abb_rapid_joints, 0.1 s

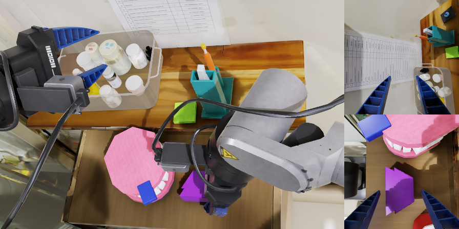R joints -74 -55 61 -106 88 -69 62, 357 -30 3, -1 43 -90, 100 3 0, 79. L joints -62 75 -23 -126 -113 -65 -54, 479 112 263, 73 -45 -51, -57 1 -82, 50. Camera 151 -195 717, 42 31 -85, 14 -95 -28
T_ROB_R: MoveAbsJ [-73.6,-55.1,60.8,-105.6,88.4,-68.6,62.3], vmax, fine, tool0;
T_ROB_R: g_MoveTo 79.0;
T_ROB_L: MoveAbsJ [-61.8,74.9,-23.2,-126.3,-113.3,-65.2,-54.3], vmax, fine, tool0;
T_ROB_L: g_MoveTo 50.3;

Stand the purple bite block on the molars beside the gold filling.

T_ROB_R: MoveAbsJ [-73.2,-54.4,61.5,-105.3,89.3,-68.1,62.7], vmax, fine, tool0;
T_ROB_R: g_MoveTo 78.1;
T_ROB_L: g_MoveTo 49.7;
